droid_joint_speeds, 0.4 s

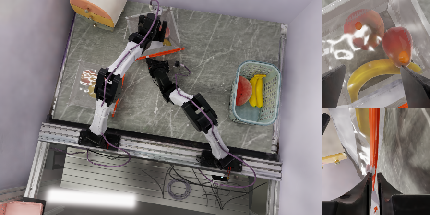R joints 47 135 78 36 21 98, 443 131 45, 85 40 -34, -30 -15 -94, 10. L joints -19 132 114 -24 -11 -9, 578 129 101, 74 -7 -67, -9 -100 0, 82. Camera -52 -11 1371, 19 3 -98, 17 -99 0

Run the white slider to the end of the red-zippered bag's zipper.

[0.12, 0.09, 0.17, -0.10, 0.11, 0.04, 0.97, 0.00, 0.02, 0.03, -0.03, -0.01, 0.00, 0.09]
